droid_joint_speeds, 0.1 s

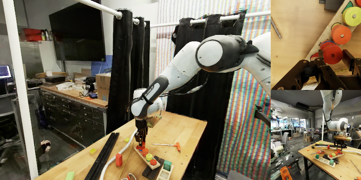R joints -10 40 7 -102 -5 138 -18, 633 -42 79, -8 1 -100, -30 95 4, 35. Camera 136 468 606, 71 -65 -25, -68 -74 -1

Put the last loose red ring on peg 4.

[0.01, 0.01, 0.00, 0.01, 0.00, 0.00, 0.00, 1.00]
